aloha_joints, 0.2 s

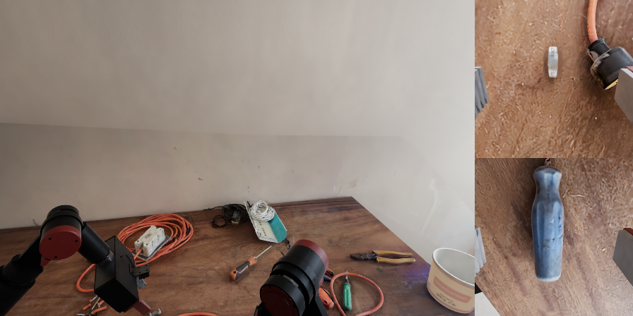R joints 140 -118 -120 -90 16 134 -18, 295 0 92, 7 17 -98, 94 -34 1, 70. L joints -125 -75 126 -113 -44 109 7, 492 247 89, 16 -30 -94, -89 -46 0, 68. Torso joints 515. Base. Camera 93 1 632, 93 1 -38, 1 -100 0
[-2.189, -1.309, 2.206, -1.978, -0.771, 1.900, 0.129, 0.98, 2.436, -2.057, -2.090, -1.568, 0.281, 2.341, -0.314, 1.00, 0.515, 0.000, 0.000, 0.000]

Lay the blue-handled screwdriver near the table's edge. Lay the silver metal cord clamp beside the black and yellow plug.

[-2.191, -1.307, 2.204, -1.983, -0.773, 1.904, 0.126, 1.00, 2.441, -2.060, -2.087, -1.568, 0.281, 2.345, -0.314, 1.00, 0.515, 0.000, 0.000, 0.000]
